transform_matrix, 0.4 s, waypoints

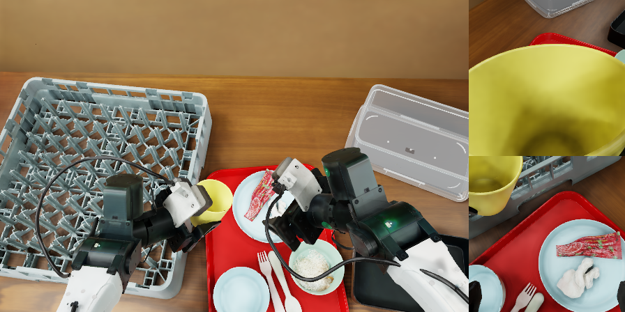R 293 -33 229, 32 60 -74, 81 -57 -10, 91. L 296 113 191, 45 -71 -53, -85 -53 -2, 68. Camera 65 38 891, 45 3 -89, 2 -100 -2
right matrix: 0.482 0.815 0.323 0.293 0.566 -0.570 0.595 -0.033 0.669 -0.104 -0.736 0.229; gripper: 0.091
left matrix: 0.267 -0.850 0.454 0.296 -0.463 -0.527 -0.713 0.113 0.845 -0.020 -0.534 0.191; gripper: 0.068

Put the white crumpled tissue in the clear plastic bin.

right matrix: 0.925 0.316 0.212 0.331 0.281 -0.943 0.181 -0.048 0.257 -0.108 -0.960 0.168; gripper: 0.077
left matrix: 0.785 -0.493 0.375 0.333 -0.394 -0.865 -0.312 0.171 0.478 0.097 -0.873 0.181; gripper: 0.028
